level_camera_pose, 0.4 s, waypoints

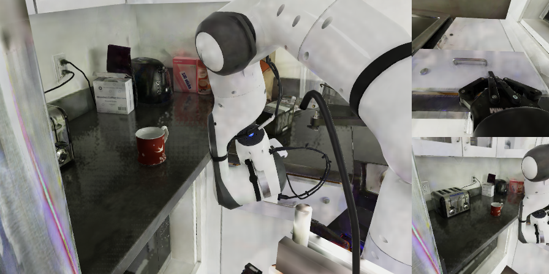R 183 622 951, 22 80 56, -94 2 35, 0. Camera 539, 0 42 91, 100 0 0
R546656488522580556406502535000

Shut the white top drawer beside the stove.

R547655495522579558406500535000
